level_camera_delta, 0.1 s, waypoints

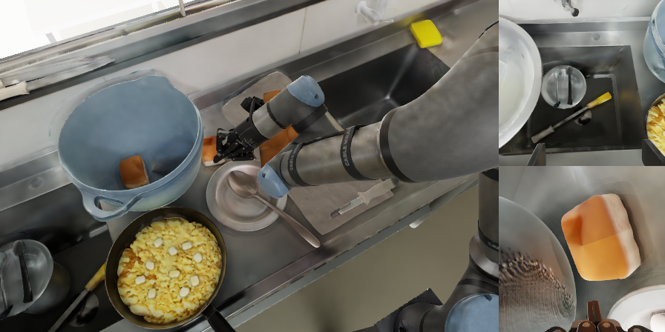R -86 726 465, -70 70 -11, 71 69 -13, 1. L -462 366 10, -21 88 42, 89 -1 46, 88. Camera 798, 0 86 52, 100 0 0

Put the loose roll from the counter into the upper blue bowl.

R490511494500500500499
